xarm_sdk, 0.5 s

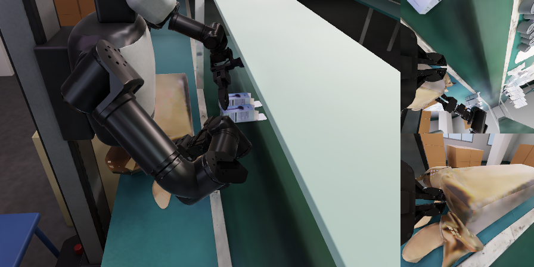R 122 77 75, -54 51 -67, 65 -27 -72, 2. L 361 302 149, 1 -78 -62, -47 -55 69, 3. Camera 181 -809 818, 6 81 -58, 100 -7 0
right.set_servo_cartesian([122.0, 77.0, 75.1, -133.2, -10.7, 56.4])
right.set_gripper_position(20)
left.set_servo_cartesian([361.5, 301.8, 148.9, 132.1, -22.0, -18.3])
left.set_gripper_position(25)

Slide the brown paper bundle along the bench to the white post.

right.set_servo_cartesian([122.7, 84.2, 78.1, -132.9, -11.3, 56.0])
right.set_gripper_position(31)
left.set_servo_cartesian([361.4, 301.9, 149.0, 132.0, -21.9, -18.2])
left.set_gripper_position(31)
